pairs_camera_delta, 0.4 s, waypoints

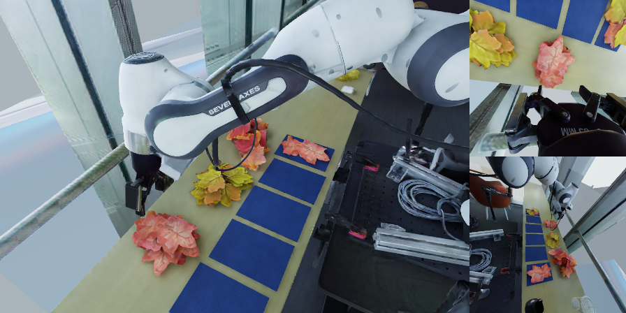R -203 110 666, -14 82 56, -26 52 -82, 90. Camera 682, 0 -73 -68

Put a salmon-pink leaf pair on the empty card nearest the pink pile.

position x=+50 y=+47 z=-13 rotation rx=+0.0 ry=+24.9 rz=+9.1
